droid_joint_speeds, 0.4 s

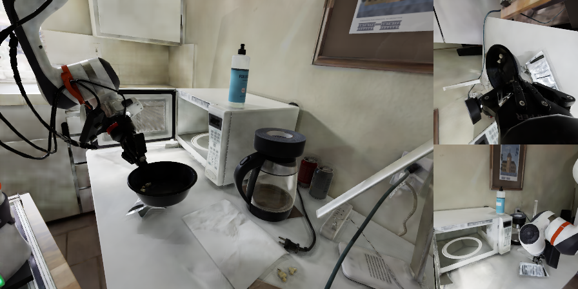R joints 1 -1 26 -154 -53 117 62, 344 0 159, 7 -75 -65, -5 65 -76, 8. Camera 59 -511 468, 71 60 -37, 67 -74 8

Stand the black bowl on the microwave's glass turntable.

[0.18, 0.36, 0.10, 0.39, -0.50, 0.02, -0.17, 1.00]
